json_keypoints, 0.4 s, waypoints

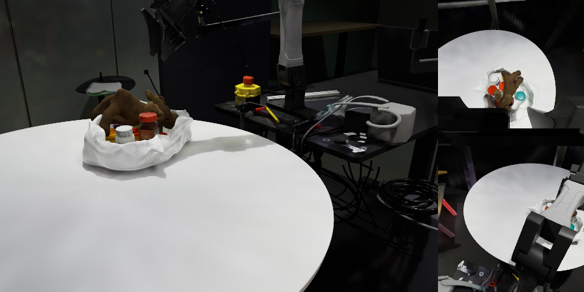R 423 -93 242, 71 -7 -70, -10 -100 0, 74. Camera 918 874 414, -54 -76 -37, -82 58 0
{"arm": {"points": [337.5, -84.2, 325.6, 427.7, -45.8, 241.9, 418.4, -139.4, 241.9]}}

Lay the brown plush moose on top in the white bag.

{"arm": {"points": [328.0, -84.8, 322.6, 416.1, -45.8, 237.1, 406.9, -139.3, 236.5]}}
